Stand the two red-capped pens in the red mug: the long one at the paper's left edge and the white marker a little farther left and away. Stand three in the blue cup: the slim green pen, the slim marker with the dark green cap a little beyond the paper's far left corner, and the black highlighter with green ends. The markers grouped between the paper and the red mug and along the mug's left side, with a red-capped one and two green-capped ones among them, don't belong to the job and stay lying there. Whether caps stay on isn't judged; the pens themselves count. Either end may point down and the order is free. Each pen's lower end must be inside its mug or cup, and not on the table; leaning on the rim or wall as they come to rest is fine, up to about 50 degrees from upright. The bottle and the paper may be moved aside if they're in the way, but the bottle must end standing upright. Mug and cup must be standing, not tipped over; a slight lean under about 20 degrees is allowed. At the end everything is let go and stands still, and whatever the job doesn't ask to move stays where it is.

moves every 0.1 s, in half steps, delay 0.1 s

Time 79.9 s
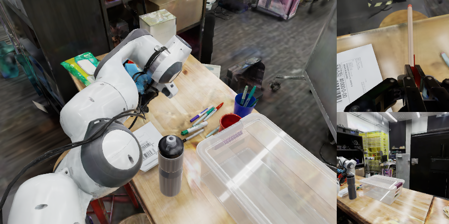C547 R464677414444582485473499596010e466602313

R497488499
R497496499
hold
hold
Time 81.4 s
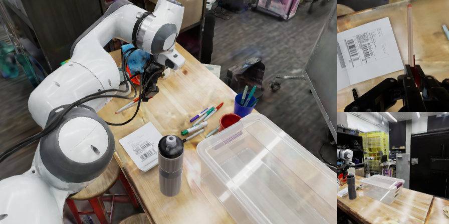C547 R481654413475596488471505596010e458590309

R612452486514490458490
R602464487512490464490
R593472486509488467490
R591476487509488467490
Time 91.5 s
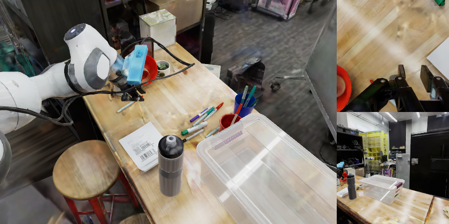C547 R476659421543588522489529405029e425578293

R434506533482440499500
R434506534482440499500
R434506534482442499500
R434504534483442497500
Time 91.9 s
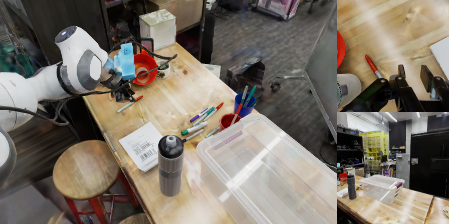C547 R468662423540588524513520403029e425578293

R434506534483442497500
R433508535485440496500
R435510536486440498500
R440510536488444497500
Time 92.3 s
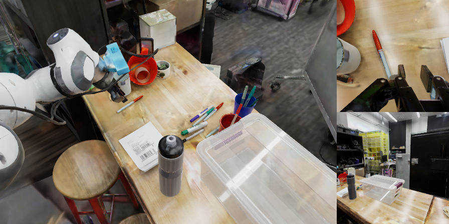C547 R459665426537589525538510408029e426579294

R455504532490456498500e513512514
R466504531494466501500
R473508532496472500500
R476514533498476501500
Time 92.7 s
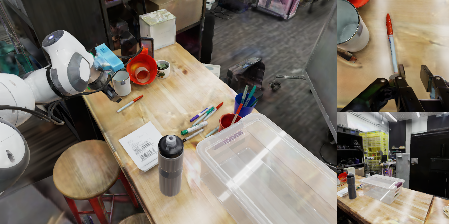C547 R452668428534590527558502419029e427579295

R477516532498480501500
R481516535500482500500
R482516537500482500500
R482516537500482500500
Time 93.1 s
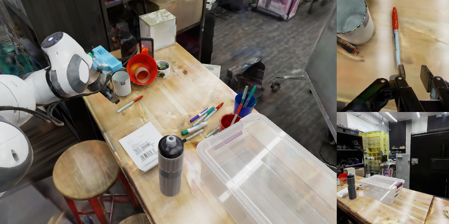C547 R450670428532591527563501422029e427580295

R482516537500482500500
R485510535502484499500
R489506534502488499500
R490502531503490501500
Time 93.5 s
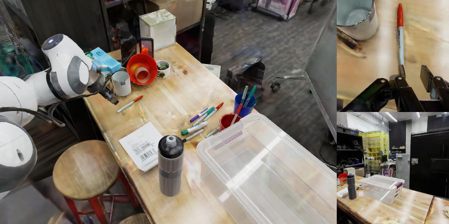C547 R448672429532591527566499425029e428582296

R492500530503490501500
R493498527503490501500
R493498527503490501500
R494500525503492501500
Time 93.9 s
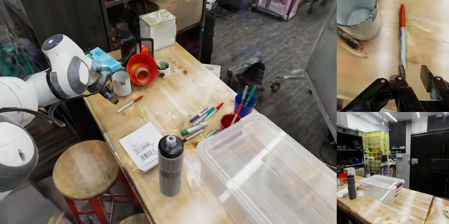C547 R448672430531591527568499426029e428583297

R493502519
R494502511
R495502504
R496500500
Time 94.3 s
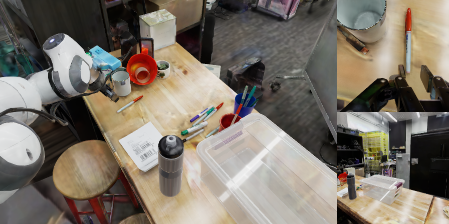C547 R447672433531591529570499428029e429584298

hold
R498498496
R498498496
R498498496
R498498496
R500498496
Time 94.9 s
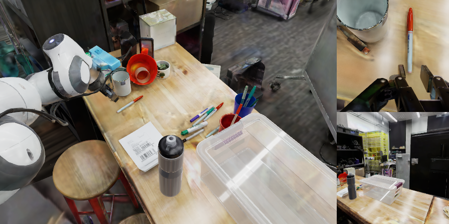C547 R447673433530591529570500428029e429585298

R501498497
R501498497
R501498497
R515514504
R527530510
R536552516
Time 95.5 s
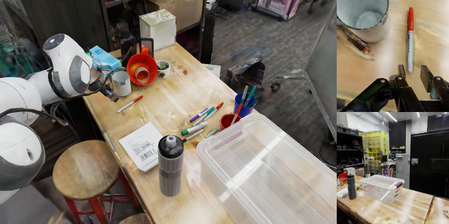C547 R447673433530591529570500428029e429585299

R540572521
R532580523
R522578525
R510564522
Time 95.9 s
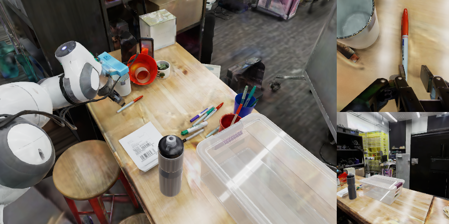C547 R453680434530591529569500428029e431588301

R500552520
R495536518
R493526514
R495520513
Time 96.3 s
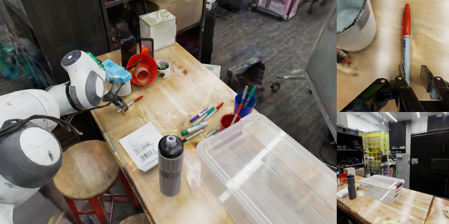C547 R455688435531591528570499428029e432594303

R497518512
R497518512
R497518512
R497516512
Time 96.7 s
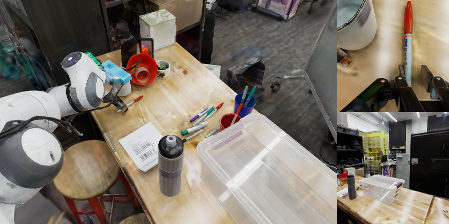C547 R454690435531591529570499429029e432595303

R497516512
R499514512
R499512512
R498510510503502501470
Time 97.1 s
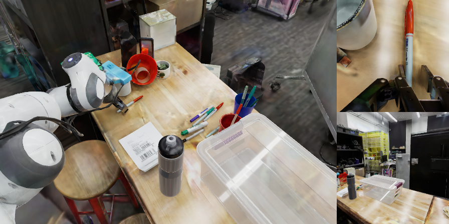C547 R454690435531591529570499429029e432595304

R498510510503502501470
R498512510501502502473
R497512508501502502488
R499512507501502502492
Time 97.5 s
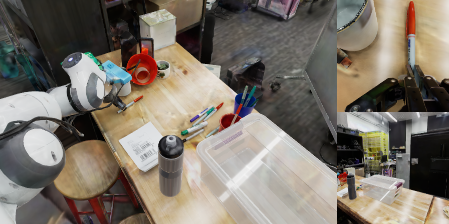C547 R454690436530591529570499429008e432596304

R497512503500502500492
R498512501500502500492
R499512498
R498512496
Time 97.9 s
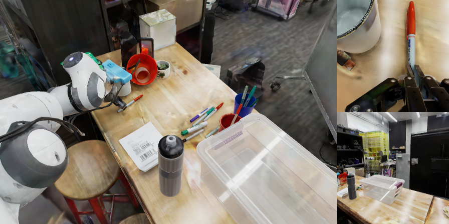C547 R454690437530591530570500429008e433596304

R499512494
R499512494
R498490492
R496468491
R494442487
R492416486
R492402482
